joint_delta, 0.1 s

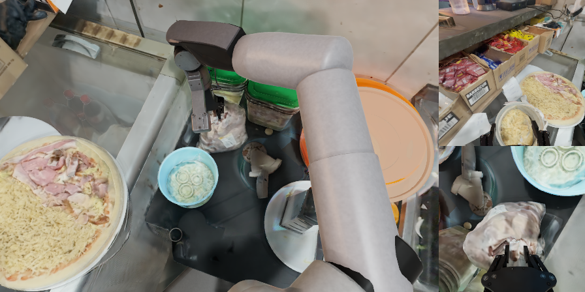R joints 94 39 -132 -56 14 -36 71, 452 -360 107, -21 -8 -97, 66 73 -20, 27. L joints 73 64 -100 -116 -69 56 -43, 365 421 451, 74 -33 -59, -40 -92 1, 70. Camera 123 -92 885, 29 -25 -92, -67 -74 0

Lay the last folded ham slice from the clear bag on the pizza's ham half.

R497499500502499500497494
